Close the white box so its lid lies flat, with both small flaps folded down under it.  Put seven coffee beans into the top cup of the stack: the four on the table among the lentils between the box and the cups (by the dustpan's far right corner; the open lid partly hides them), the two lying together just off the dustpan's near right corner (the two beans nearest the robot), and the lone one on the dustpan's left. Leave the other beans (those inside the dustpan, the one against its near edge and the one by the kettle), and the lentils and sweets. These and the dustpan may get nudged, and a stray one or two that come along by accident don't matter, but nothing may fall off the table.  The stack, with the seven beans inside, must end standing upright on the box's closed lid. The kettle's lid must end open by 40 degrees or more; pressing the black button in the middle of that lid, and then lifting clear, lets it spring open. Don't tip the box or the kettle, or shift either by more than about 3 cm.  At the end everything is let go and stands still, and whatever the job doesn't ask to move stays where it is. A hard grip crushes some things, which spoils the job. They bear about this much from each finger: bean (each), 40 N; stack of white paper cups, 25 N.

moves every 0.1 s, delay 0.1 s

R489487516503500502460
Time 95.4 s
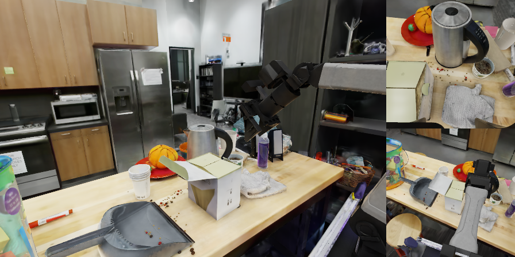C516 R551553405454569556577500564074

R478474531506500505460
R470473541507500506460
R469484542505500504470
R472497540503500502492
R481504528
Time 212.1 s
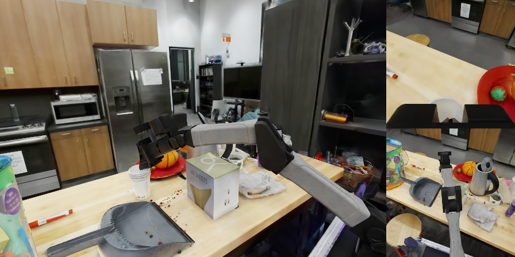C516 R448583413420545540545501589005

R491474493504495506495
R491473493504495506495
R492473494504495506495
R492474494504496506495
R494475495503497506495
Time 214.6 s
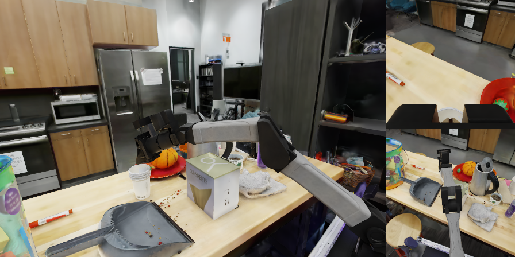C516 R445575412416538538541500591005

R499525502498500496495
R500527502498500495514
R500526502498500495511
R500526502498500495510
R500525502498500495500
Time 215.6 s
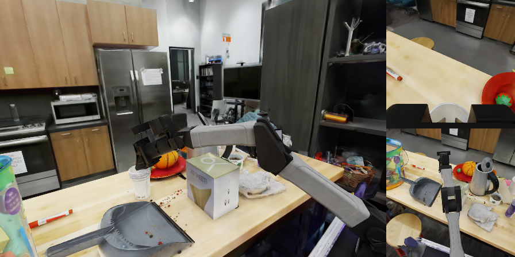C516 R445583412418543537541500591014

R507447498504500507500
R511430496505500509500
R520428485503503506506
R519433486503503506506
R524443477500505502500
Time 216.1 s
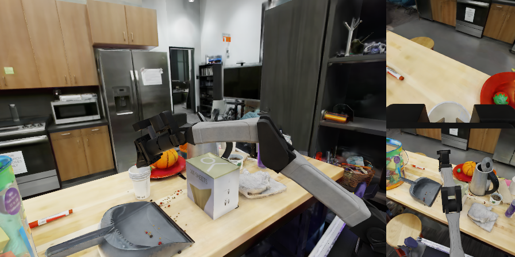C516 R448573410417541538542500591020

R523459474498506500500
R527488471495508495500
R530507471493510492500
R530513475493511492500
R525518484494511494500
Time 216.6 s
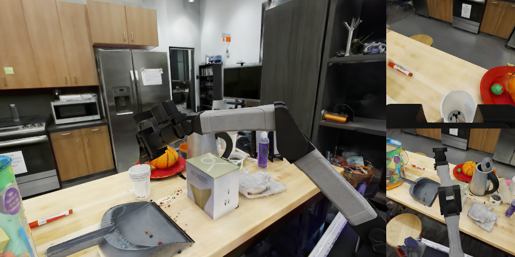C516 R455574400423550540547500588020

R519517492496511496500
R515516497497510498500
R509516501498509500500
R505521502498508501500
R501524504499507502500
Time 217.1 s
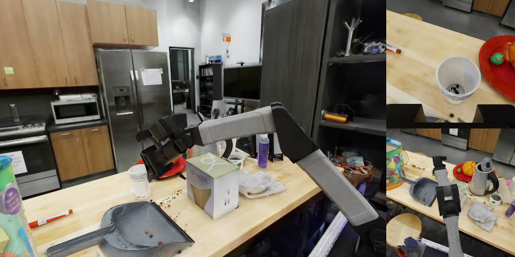C516 R461588398433560544554499584020

R497518504500505503500
R495521505500505503500
R495522506500504502500
R495522506500504502500
R496519506500504502500
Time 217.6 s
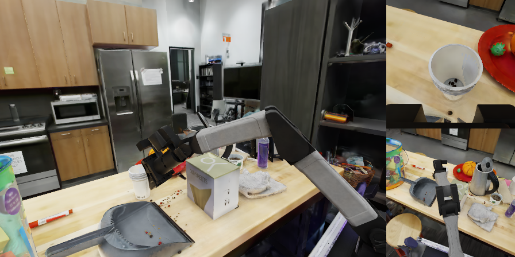C516 R461596399435562545557500582020

R497515506500504502500
R497511506500504503500
R496508507501504503500
R496507507501504504500
R496507508501504503500
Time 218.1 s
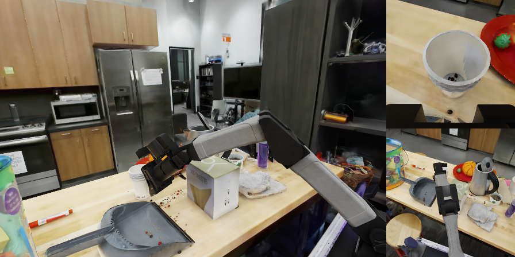C516 R461602399437564545558499582020

R496506507501504504500
R496503507501503504500
R496498506501503504500
R496496506501503505500
R496496506501503505500
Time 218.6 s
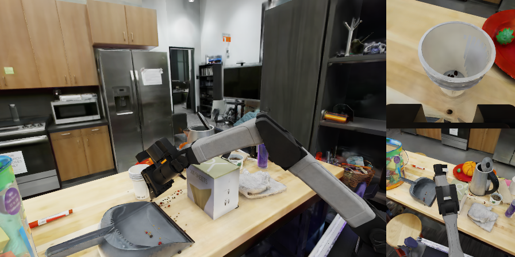C516 R460604399438564545558499582020

R496496506501503505500
R496496505501503504500
R497498504501502503500
R500500503
R501501502
R502503501
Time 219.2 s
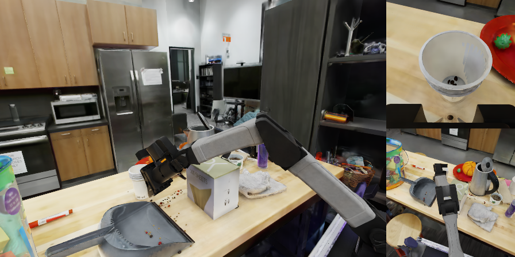C516 R459603400436561547559501580020

R502502500
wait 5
R500502502
R498503504500501500500
R496504506
R494504508
R493501508
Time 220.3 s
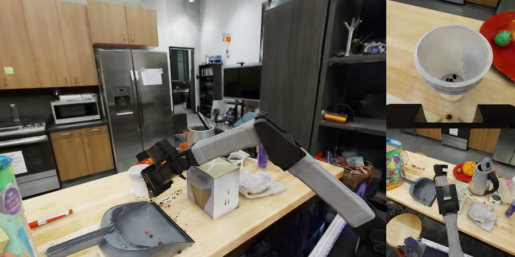C516 R459606401437562547560500580020

R494497506
R495495504
R494496502
R494498502
R494500502501500501500
R495502502
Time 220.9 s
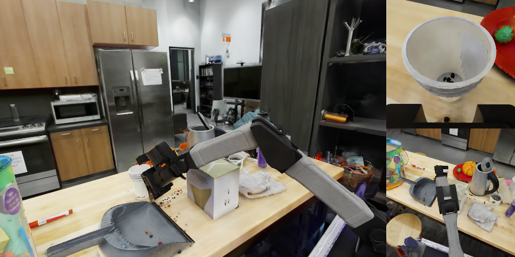C516 R459608402438563547560500580020

R495502502
R494501502500500501500
R494502502
R495504502
R496505501
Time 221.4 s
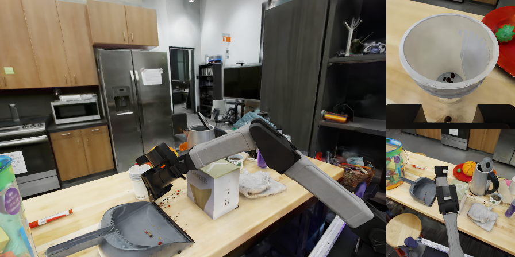C516 R458609402438563547561500580020

R496505501
R496505501
R497505501
R497505501
R497505501
R497505500
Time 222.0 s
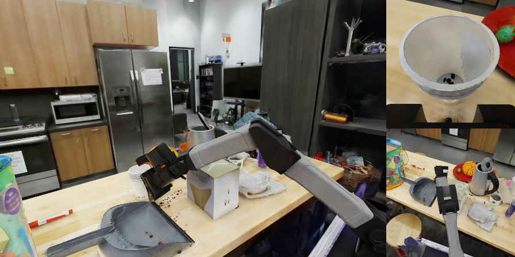C516 R458609403438562547561500580020

R499505500
R500505499
R501505499
R501505499
R501505499499499498479
R501505499499499498479
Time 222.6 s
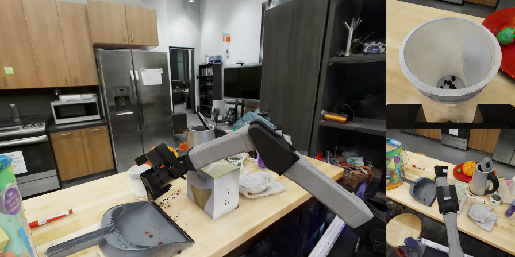C516 R457609403437561547561501580008

R503505499500500497492
R504505499500500497494
R504505499499500497494
R504505499499500497494
R505497498500500498494
R505490498500500500494
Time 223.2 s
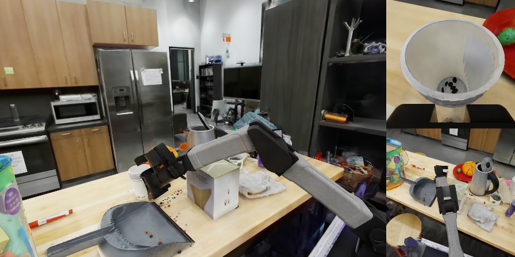C516 R456609403437561547561501580006

R506476497501500501494
R507463496502499503494
R512444488503497505494
R517426481504495506494
R512427483505496507494
R500429491505496511494
R493414492507494514494
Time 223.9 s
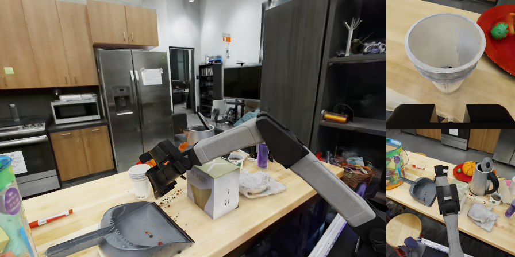C516 R463602401438563547560500580006

R493427491506494512494
R494410489507491513494
R493416489507492513494
R493422490506492513494
R491430491505494513494
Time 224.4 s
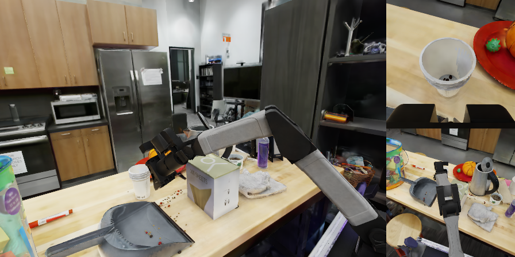C516 R463594400436561547558498582006

R482417499507490516494
R483420500507491515494
R483422499506492516494
R481419505507490516494
R477436514507489514494
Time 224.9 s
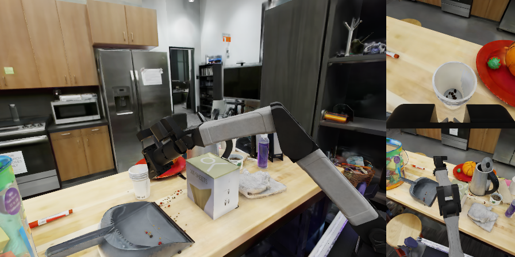C516 R459584400430556544553499585006

R470444522508489515494
R472465522507490513494
R477488516505490508494
R482490505504491506494
R483481501504492508494
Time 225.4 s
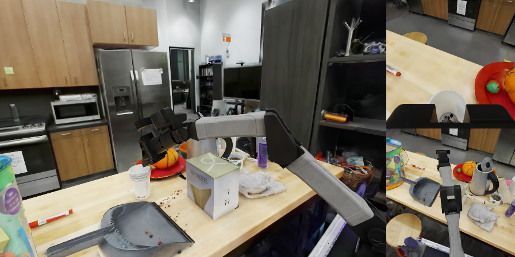C516 R452581410423549541547500588006

R484470499505493510494
R484465501506494511494
R484467503506495511494
R485470504505495511494
R485472504505495510494
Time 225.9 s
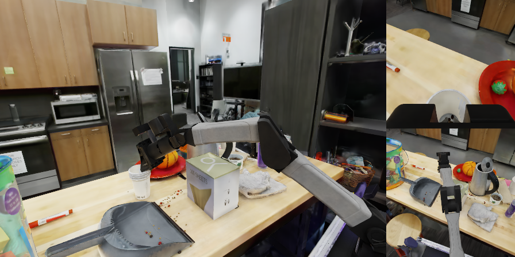C516 R449583410422548539545500589006

R486473504505495510494
R486474504505495510494
R488473502504496509494
R489472501504496509494
R490469500504496509494
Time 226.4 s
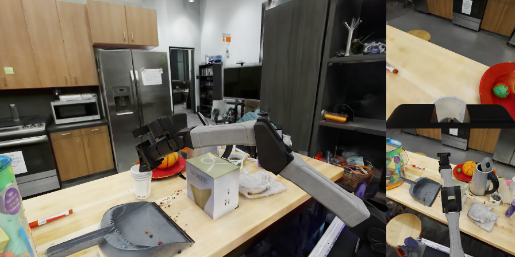C516 R448585412421547539544500590006

R491467499504496509494
R491466499504496509494
R491466499504496509494
R492467500504497509494
R493469501504498508494
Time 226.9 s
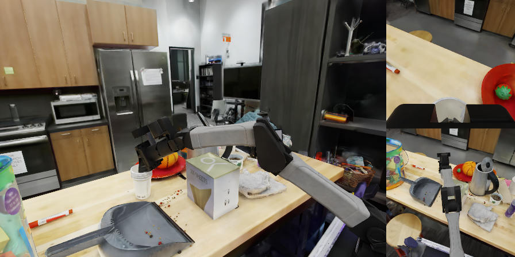C516 R446584412419545537542500591006

R496474501503499506494
R498478500503500504494
R500482500502500503494
R502487500
R502489499
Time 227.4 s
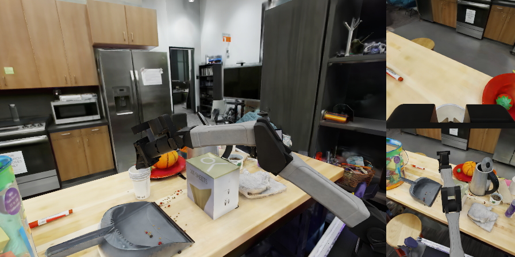C516 R445580412417541537541500591006

R502490499
R502492499
R502497499
R501503500
R501508500
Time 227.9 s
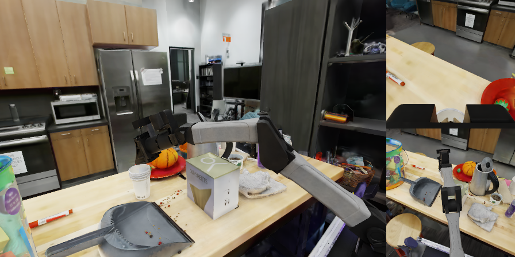C516 R445575412415538538541500591006

R501509500
R501509500
R501509500
R501509500
R501509500
R501509500
R501508500
R500506500
R500505500
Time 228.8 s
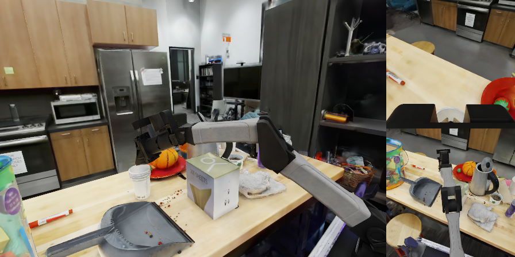C516 R445576412416539538541500591006

R500504500
R500504500
R499511501499500498494
R498518501499500497494
R498520501498500496494
R498523501498500496494
R498522501498500496514
R499520501498500497510
R499517501499500497509
R499516501499500497495
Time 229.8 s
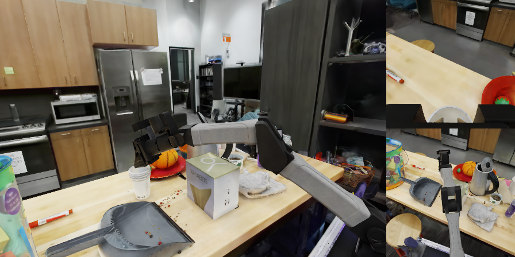C516 R445578412416540537541500591013

R499516501499500497500
R499516501499500497500
R499514501
R500509500
R501485500501500502500
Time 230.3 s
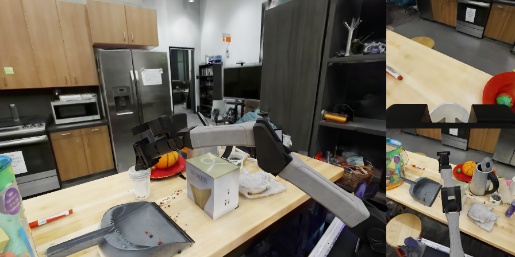C516 R445583412418543537541500591014

R502463499503500506500
R506445497504500508500
R511429495504500509500
R511430495504501509540
R516435482504505509540
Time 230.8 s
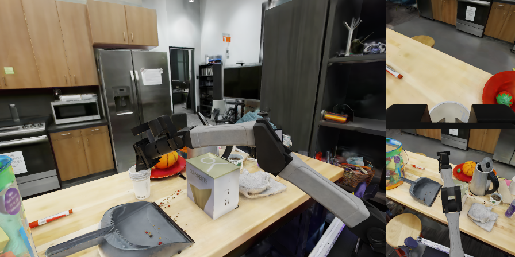C516 R446578412417541537541500591028

R521448470503510507540
R521463468502512505524
R514475464502514507511
R511484465502517509500
R514491472502519509500
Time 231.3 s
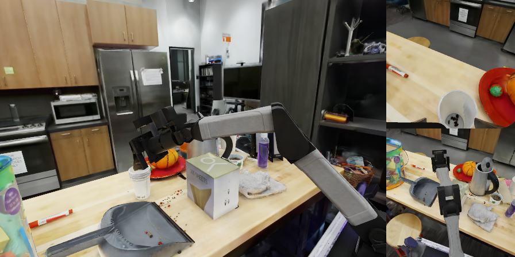C516 R453575400422543546549497587072

R512496485502520510500
R509499495503519512500
R507500501503519513500
R503502507503517513500
R498502509502514513500
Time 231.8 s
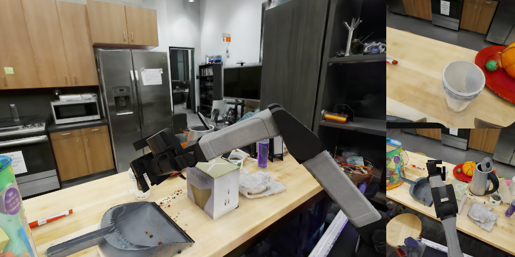C516 R458588396433544560564494576072

R494507510502511512500
R495517508501509509500
R497524508500508505500
R499522508499506504500
R499514508500506504500
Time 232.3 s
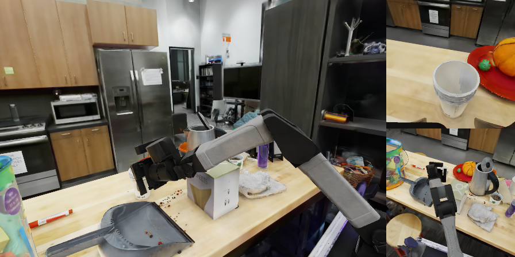C516 R456593399436539566571496571072

R497505506500505506500
R497501507500504506500
R496500508500504507500
R496500509500504507500
R495500509501504507500
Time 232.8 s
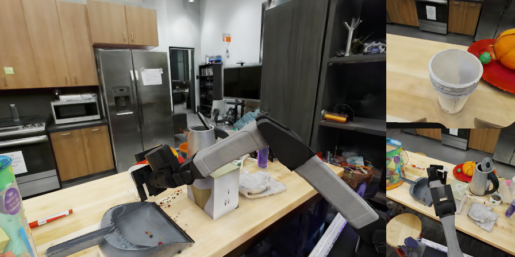C516 R456598400437540567572496570072

R495497508501504506500
R495493506501504507500
R495488505501503507500
R495486504501503507500
R495486504501503508500
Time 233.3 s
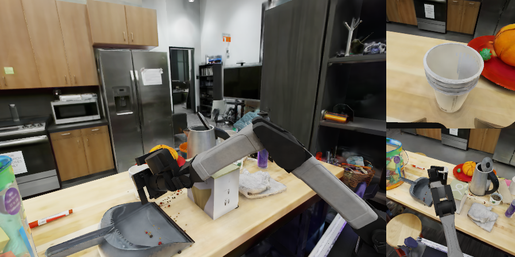C516 R456601401438540567572495569072

R495486504501503507500
R496488504501503506500
R498490503500502505500
R499494501500501503500
R500497500
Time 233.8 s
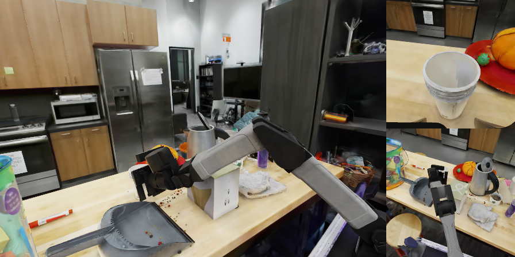C516 R455598402438536569574499567072

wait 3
R499500503
R497500506
R493501511
R490505513
R490515513499499497500
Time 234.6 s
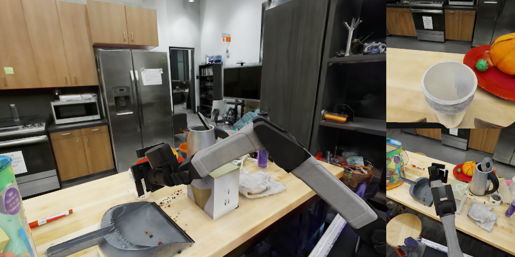C516 R452593406437531571575503566072

R492524509499498494500
R496528504498497492500
R497527501498497492500
R497524501498496492500
R496520501498496493500
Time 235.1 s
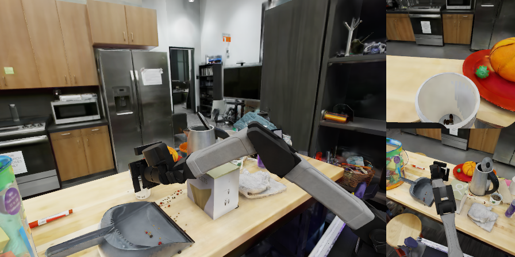C516 R449595410438530572576503564072

R496520502498496493500
R497521502498496492500
R498523499498496492500
R499524498498496492500
R499524497498495491500
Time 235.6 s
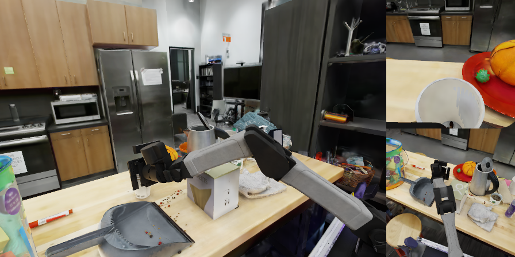C516 R447594412438530573577504564072

R499523497498495492500
R500522496498495492500
R502522495498496492500
R502522495498496492500
R501522495498496492500
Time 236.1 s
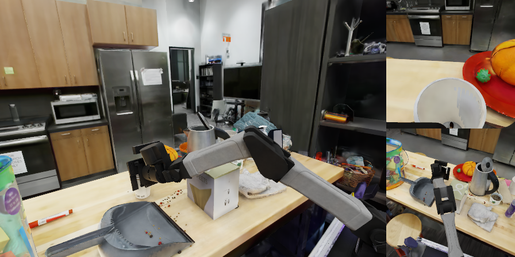C516 R447595413438530573577504564072

R501520496498496493500
R501515497499497494500
R501507498499498497500
hold
R499494500
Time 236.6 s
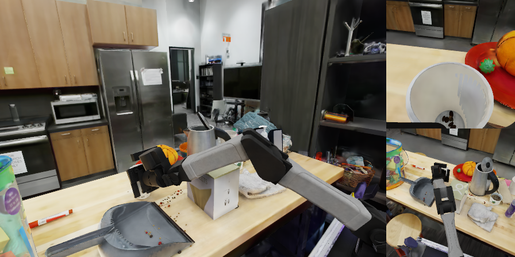C516 R448602411438537569574499567072

R499494501
R499494501
R499494500
R499494500
R499494500
R499494500
R499494500
R499494500
R499494500
R499495500
R499495500
R499495500
R499495500
R499495500
R499495500
R499495500501500501495
R499496500501500501495
R499496500501500501491
R499497500500500501491
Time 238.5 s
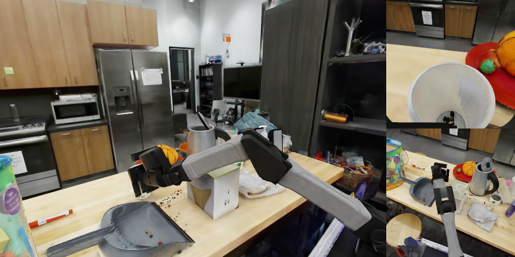C516 R448601411438536569574499567066

R500498499500500500495
R500498500500500500491
R500498499500500500495
R500498500500500500495
R501490499500500500495
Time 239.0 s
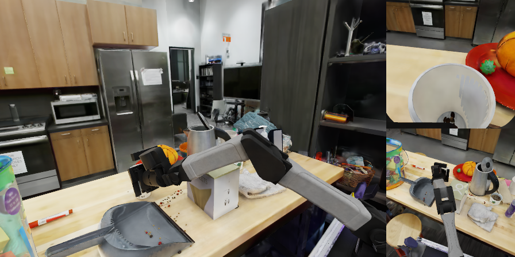C516 R447601411438536569574499567063

R501482499500500500506
R503468499
R504454499
R508439497500498500500
R511431496500497500500
R520432494500495499500
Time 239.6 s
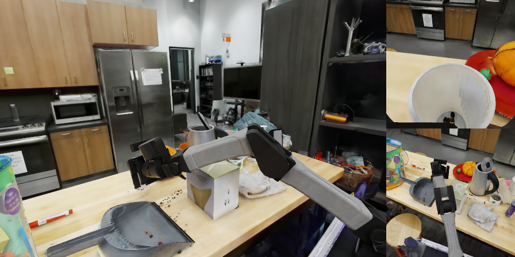C516 R448587411437535569574500567063

R526436493500494498500
R535447492499494496500
R541459492499494493500
R546473490498494491500
R548481489497494490500
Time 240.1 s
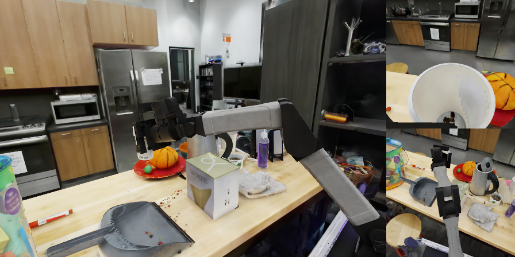C516 R459556409431528566570503571063

R551486487497494490500
R553486487497493491500
R551490487498493492500
R547494488498494492500
R540500489498494492500
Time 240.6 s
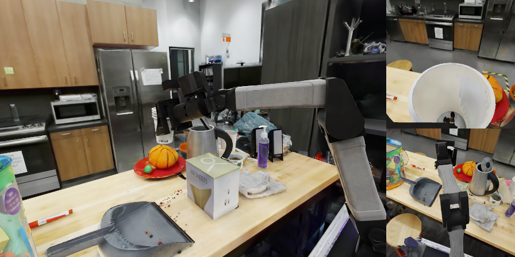C516 R478541405428530562566502575063

R540509488497494492500
R542515488497494491500
R542518489497494491500
R542519489498494492500
R543523488498494493500
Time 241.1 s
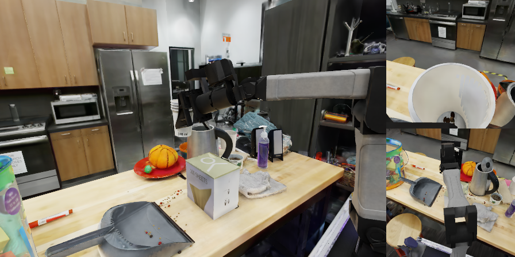C516 R494537402425531559562501579063

R540526489498494494500
R535532490498494495500
R531536492499493496500
R525536492499493496500
R519536494499493497500
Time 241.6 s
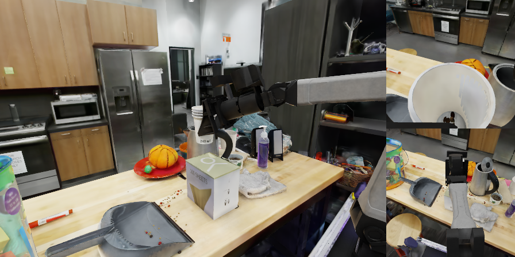C516 R512547399424536554558500581063

R512531496500494499500
R507525497501495500500
R502520499501496500500
R498515500
R497515501
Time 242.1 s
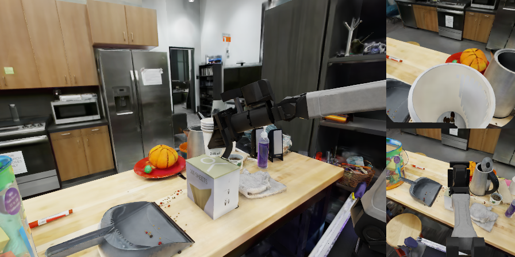C516 R516554397422536551554500584063

R499517501
R500519501
R500519501
R500518501
R500518501
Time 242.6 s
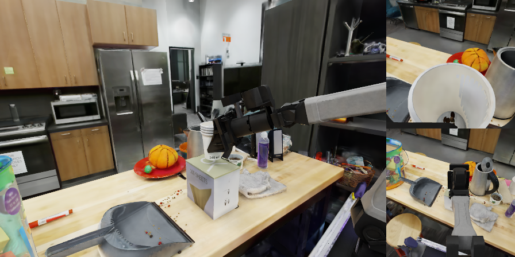C516 R515558397421535550554500584063

R500515501
R500515501
R500515501
R500517501
R501518501
